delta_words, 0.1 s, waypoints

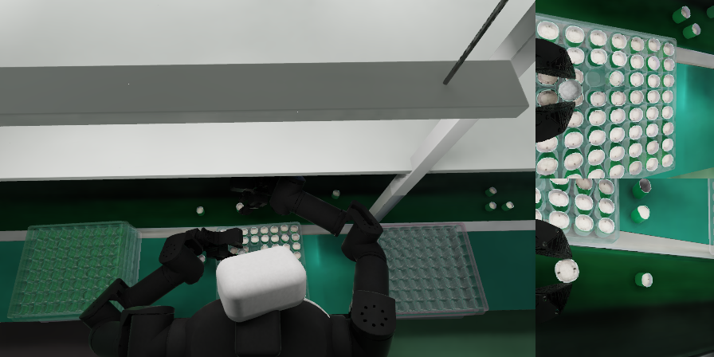R -99 1239 443, -49 87 -3, -6 0 100, 30. L -94 1237 267, 51 86 3, 6 -1 -100, 29. Camera 1334, 0 91 41, 100 0 0

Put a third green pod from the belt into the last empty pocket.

R right 9 up 3 near 26 ccw 1 tipleft 1 close 12 L left 36 near 15 ccw 1 close 9
